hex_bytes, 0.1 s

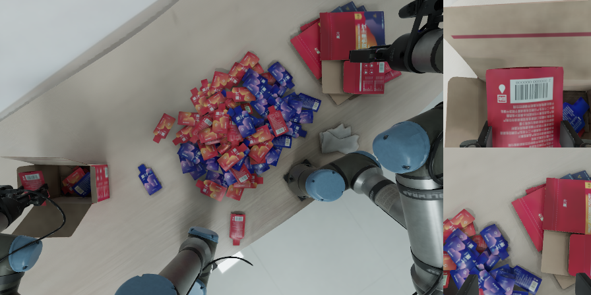R 384 560 281, -6 89 45, 99 0 13, 88. L -646 760 -98, -13 91 40, 99 13 3, 63. Camera 999, 0 100 5, 100 0 0

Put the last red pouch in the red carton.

8008008008008008000007FD8057FA800800800B85
